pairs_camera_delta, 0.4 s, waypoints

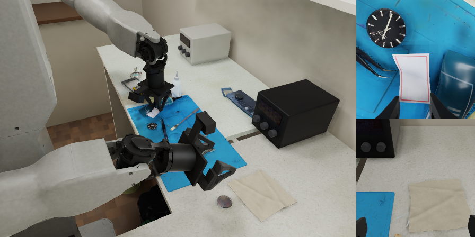R 95 89 624, 84 7 54, 41 56 -72, 89. L -70 -39 937, 1 79 61, -79 -37 48, 26. Camera 583, 0 -79 -61

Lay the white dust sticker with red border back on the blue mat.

R: position x=-1 y=-2 z=+1 | L: position x=+0 y=+9 z=+9 rotation rx=+0.1 ry=-0.1 rz=+0.1 grip=-5
